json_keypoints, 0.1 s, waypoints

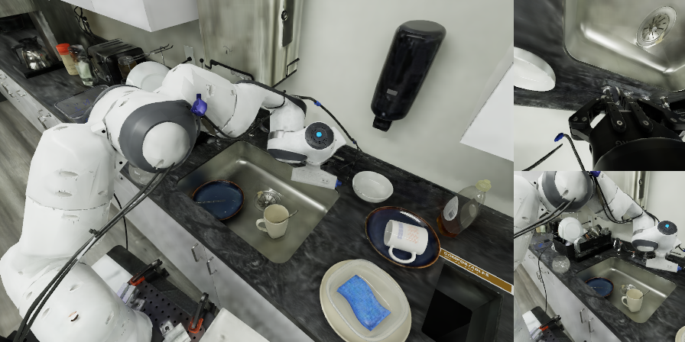R 748 -187 93, 59 16 -79, -27 96 0, 23. Camera 35 -391 744, 60 38 -70, 54 -84 0
{"arm": {"points": [677.8, -206.7, 188.3, 753.9, -208.1, 93.1, 742.4, -166.6, 93.0]}}

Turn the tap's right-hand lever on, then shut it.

{"arm": {"points": [711.2, -264.9, 188.3, 785.5, -247.8, 93.3, 764.6, -211.1, 92.9]}}
